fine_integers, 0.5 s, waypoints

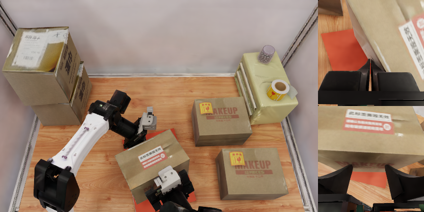R 177 -17 195, 80 41 -43, 49 -87 9, 83. L 303 48 173, -24 -78 -57, -94 4 33, 0. Camera -6 -5 1027, 49 1 -87, 0 -100 -1
17747,-1725,19458,-24064,-6995,-15486,8290,30331,4802,17278,16644,-14772,4850,0

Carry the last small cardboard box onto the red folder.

18127,-1423,19233,-23534,-5696,-15863,8428,26708,3694,16624,16020,-13943,3564,0
